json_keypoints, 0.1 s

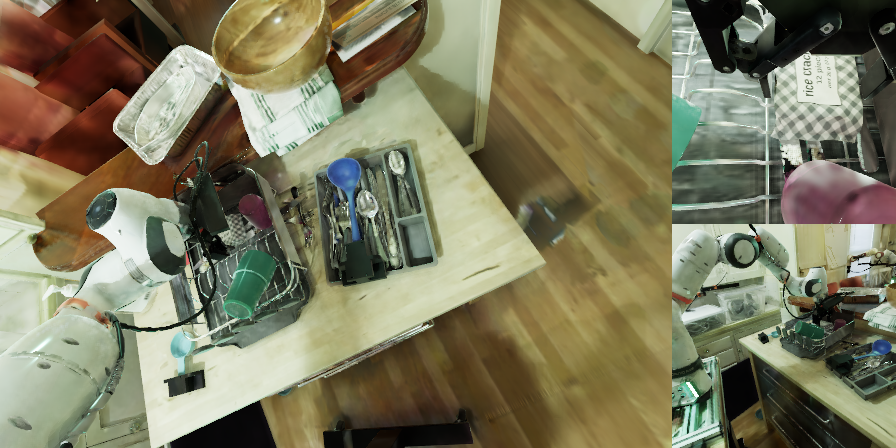R 741 141 88, 16 3 -99, 96 23 16, 85. Camera 432 -375 766, 34 29 -89, -12 -93 -34
{"arm": {"points": [721.6, 137.8, 205.9, 691.1, 128.7, 78.9, 791.4, 153.2, 96.2]}}

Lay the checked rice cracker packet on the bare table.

{"arm": {"points": [724.5, 137.9, 198.5, 691.9, 130.1, 72.0, 792.2, 155.6, 87.9]}}
